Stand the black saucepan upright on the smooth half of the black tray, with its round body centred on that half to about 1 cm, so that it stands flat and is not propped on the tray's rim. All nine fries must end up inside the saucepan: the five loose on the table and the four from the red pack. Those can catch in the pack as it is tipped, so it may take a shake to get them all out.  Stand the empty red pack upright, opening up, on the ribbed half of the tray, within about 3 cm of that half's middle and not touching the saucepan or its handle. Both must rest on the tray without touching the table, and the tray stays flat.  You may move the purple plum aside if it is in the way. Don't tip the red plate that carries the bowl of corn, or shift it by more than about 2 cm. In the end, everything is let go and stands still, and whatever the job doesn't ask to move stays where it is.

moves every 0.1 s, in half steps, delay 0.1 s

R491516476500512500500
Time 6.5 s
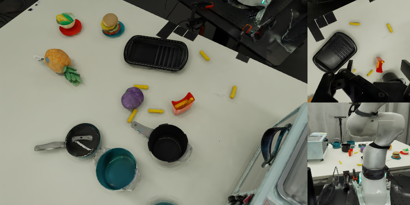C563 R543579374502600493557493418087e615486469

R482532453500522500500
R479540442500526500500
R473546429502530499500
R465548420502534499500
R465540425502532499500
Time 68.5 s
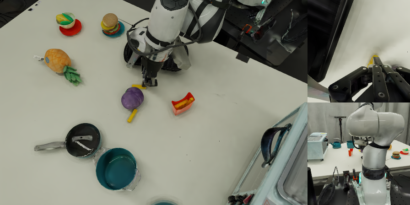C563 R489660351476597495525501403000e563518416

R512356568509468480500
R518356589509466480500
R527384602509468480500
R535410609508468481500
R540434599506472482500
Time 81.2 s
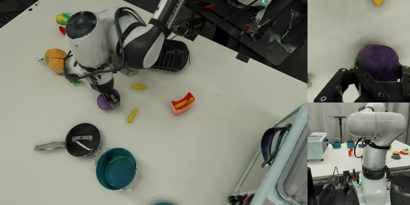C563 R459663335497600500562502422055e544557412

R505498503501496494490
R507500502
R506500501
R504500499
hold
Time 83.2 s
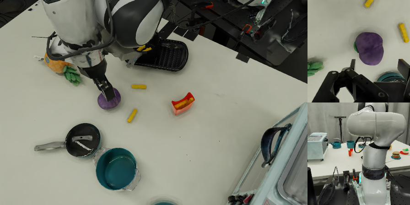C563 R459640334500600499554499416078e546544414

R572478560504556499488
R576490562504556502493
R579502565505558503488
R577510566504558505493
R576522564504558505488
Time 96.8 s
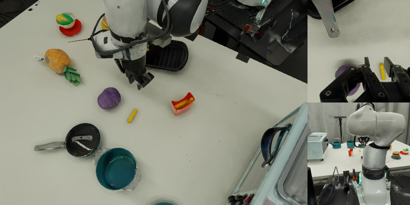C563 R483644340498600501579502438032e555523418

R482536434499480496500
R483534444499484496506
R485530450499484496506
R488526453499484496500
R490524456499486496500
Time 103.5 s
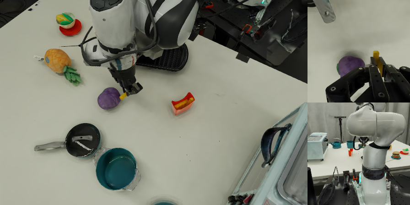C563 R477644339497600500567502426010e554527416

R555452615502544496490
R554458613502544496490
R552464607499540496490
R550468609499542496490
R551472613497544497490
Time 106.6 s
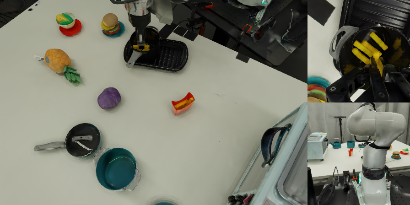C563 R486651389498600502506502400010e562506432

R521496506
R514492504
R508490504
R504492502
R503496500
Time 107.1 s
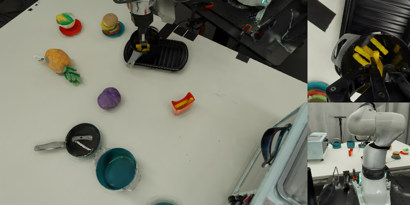C563 R489651390500600501504501400010e562506433

hold
hold
hold
hold
R500502500500500500514
R500502500500500500511
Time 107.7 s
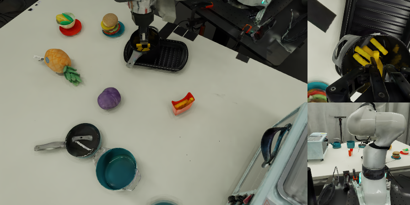C563 R489650390500600501504501400010e563505434

R500500500500500500511
R497496500
R499462498499506496500
R500428497495512491500
R508408481492524484511
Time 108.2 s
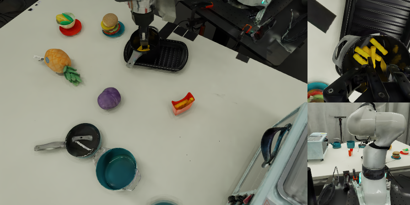C563 R489648390501600501502501400021e564504435

R516402466488532479511
R528426443485538476515
R539456427486540473507
R542482416486540470513
R543496413486540470507
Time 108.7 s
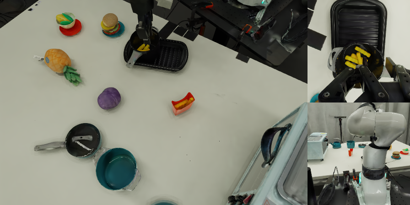C563 R495635381514599490480493402040e568500438

R537504413486540470512
R533508414486542470506
R531512412486542470514
R530512411486542470509
R530518411486542470514
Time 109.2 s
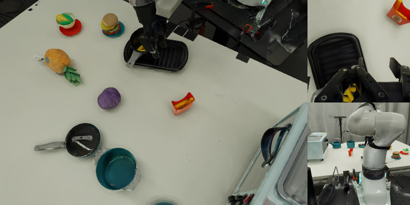C563 R505634363528592473451489414060e567502436

R531522412486542470506
R530530413486542470512
R527538416486542470507
R519546422487540472514
R510552433489536478509
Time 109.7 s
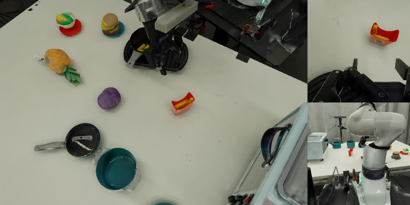C563 R515637348536582456429494430074e564505432

R501550445490532482506
R492540462494522489500
R490534469496520493507
R488530473496518493507
R490530475496516493506
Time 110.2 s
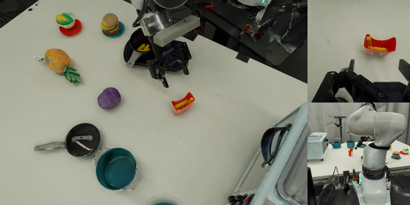C563 R518643341537576446419498441088e560510430

R489530478498514494500
R488530479497514497500
R488530479497514497500
R489530480497512497500
R489530480497510497500
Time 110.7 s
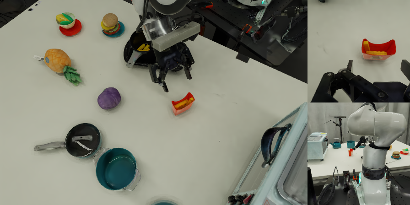C563 R519645338537573442415501447087e558511429

R486526486499508498500
R484522490
R482518494
R482516494
R483516496
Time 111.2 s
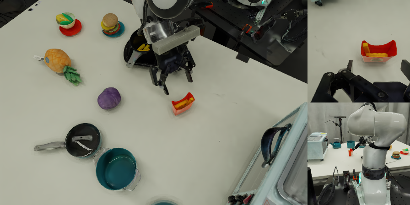C563 R519647336537572441414503450087e557513428

R486514496
R492512496
R496506498
hold
hold
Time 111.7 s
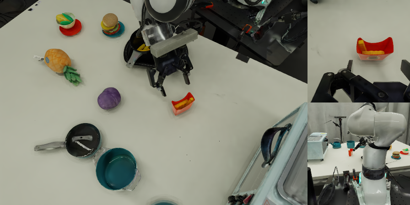C563 R517649336535572440413502451087e555515428

hold
hold
hold
hold
hold
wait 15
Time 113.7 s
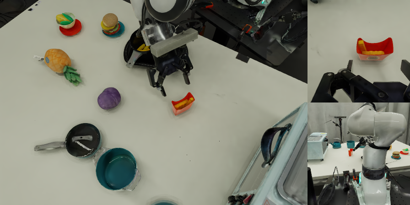C563 R518648336535572440413502451087e556514428

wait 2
R507512486
R513524474
R518536465
R518546459
R511542466
R505542465
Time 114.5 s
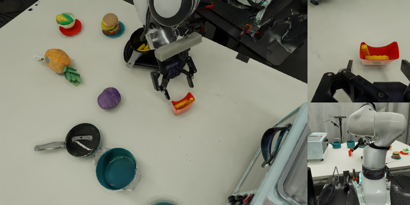C563 R522651333536572440413502450087e555516426

R498540466
R496536467
R496536467
R496534467
R497534468
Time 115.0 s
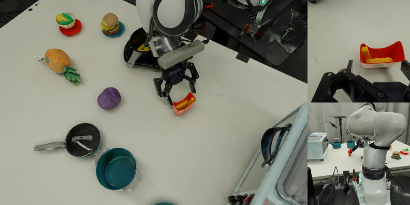C563 R523655330536572441413502450087e554519424

R496530473
R496530473
R496530473
R493526475
R492524478
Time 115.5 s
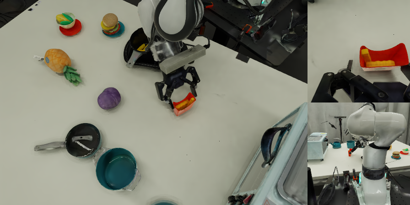C563 R524657328536572441413502450087e554521423

R492520481
R490518482
R490516482500500503460
R493514485500500503460
R495512491500500503460
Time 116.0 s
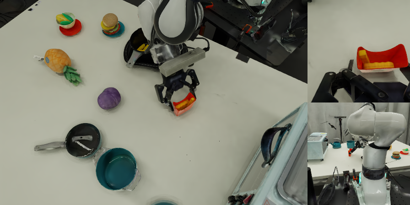C563 R524658326535572440413502451080e553522422

R496506495500500500460
R498506501501500502460
R500506503501500502460
R498506504501500502460
R498506504
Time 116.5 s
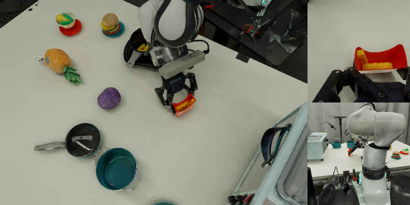C563 R523658325535572440413501451071e553522421

R498506504
R498506504
R498504504
R498504504
R498478507501498502490
R496450508500496503490
R491434515497482513490
R491422520496468521490
R492416528495460525490
R495416535495454525490
R499420542495452525490
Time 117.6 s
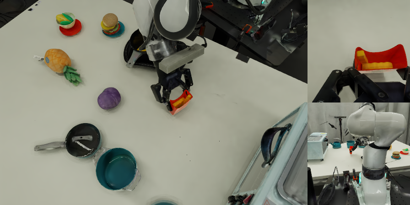C563 R518650325533575443422487438071e555519423

R498424548495452525490
R497430554495452525490
R496432558495452525490
R494438562495450525490
R491440564496450524490
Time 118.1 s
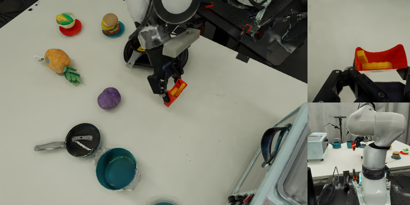C563 R514642329533579448444472422071e558514426

R488446567496452524490
R486452568496452524490
R485458570496452524490
R484462572496452524490
R484468572496452524490
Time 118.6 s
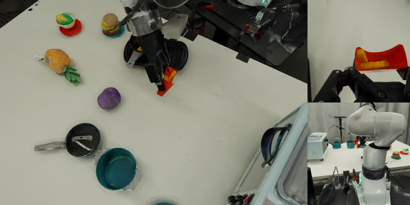C563 R507637337530583454475460412071e559511429

R483470574496450524490
R483474574496450524490
R481476572496452524490
R483478571496452524490
R483478571496452527490
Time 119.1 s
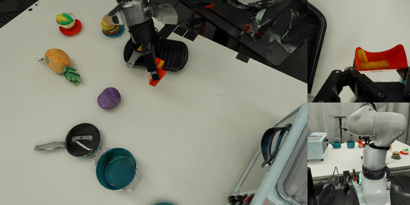C563 R499636347526587459512454412071e558509433

R481478572496452527490
R480478571497452528490
R477480570497454528490
R476480569496454529490
R475482567496454529490
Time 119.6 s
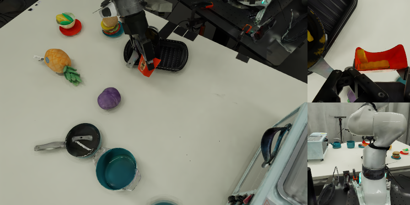C563 R493636355522589461542455421071e557509435

R475482567497454531490
R475482567497454531490
R478480567495454532490
R486478565488460530490
R495476563484466528490
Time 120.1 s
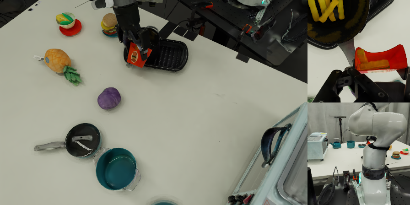C563 R484637364515591462570463439071e556508439

R507472556472478526490
R518470550462488523490
R524468548458494521490
R529468548457496523490
R530468546457498523490
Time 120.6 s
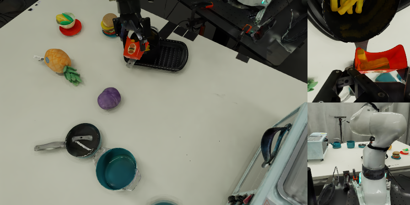C563 R482635371504580441582463456071e555506449

R530468543455498521490
R529468538455496521490
R529466533452494521490
R527466527451494522490
R526470522448496522490
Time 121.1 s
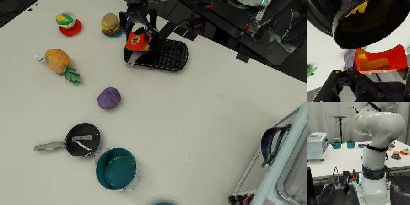C563 R485634378494560420586463466071e554505460

R524474519447496520490
R521476516445496522490
R516476510460496515490
R513476510461498516490
R514472507459498516490
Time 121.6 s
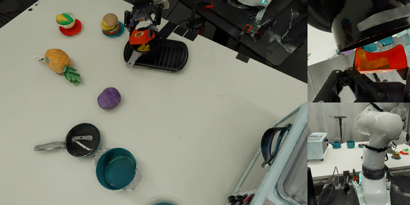C563 R487633382489536407590465476071e549510469

R514468504463498515490
R513472513460498515490
R511472517457498517490
R509472514461498516490
R505474509472498510490
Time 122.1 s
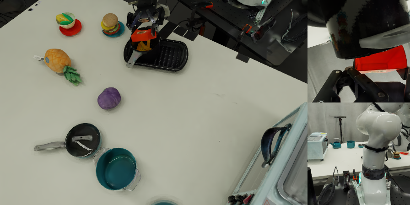C563 R489632383487517402593468482071e544516475

R504474505482496507490
R506470501488494505490
R507468499491494505490
R508468501491494505490
R510474502495494504490
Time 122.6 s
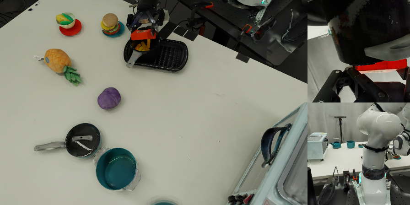C563 R488632384487508401594469485071e542520479

R507482505
R505488503
R504490502
R504494499
R507496499
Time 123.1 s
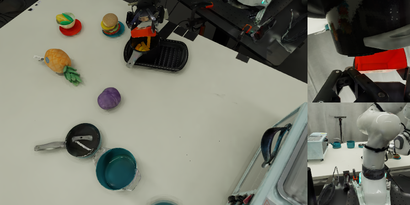C563 R488629384488506401595471487071e542519479

R507500499
R506502501
hold
hold
hold
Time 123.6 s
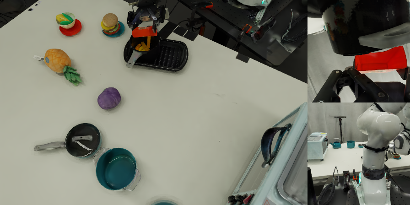C563 R490629384489507401595471487071e543519479

hold
hold
R495500494515502493490
R493500488531502487490
R491498479546502483490
R491492474553500483490
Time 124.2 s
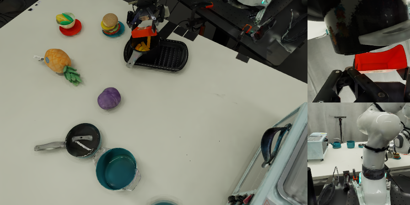C563 R489630384489514402593468485071e545516477

R493488469554500481490
R496490473556500480490
R497494477556502480490
R498498481557500482490
R500498482554500484490
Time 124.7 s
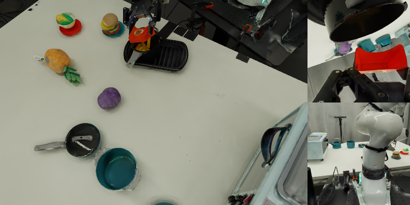C563 R487628379494550413588462472071e556504464

R500498482552498488490
R508500488547490500490
R515504496543480511490
R519508505540474517490
R524512514539470520490
